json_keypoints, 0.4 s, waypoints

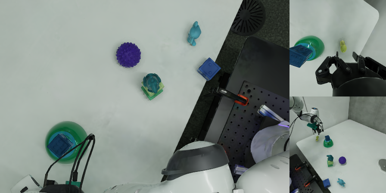R 559 422 135, -6 15 -99, -29 94 16, 62. Camera 415 59 1363, 1 -4 -100, -92 -40 0
{"arm": {"points": [566.1, 404.0, 253.6, 571.0, 383.8, 128.5, 547.0, 461.1, 141.9]}}

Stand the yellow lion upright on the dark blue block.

{"arm": {"points": [562.8, 404.2, 247.0, 569.8, 383.6, 122.0, 543.6, 460.3, 134.8]}}
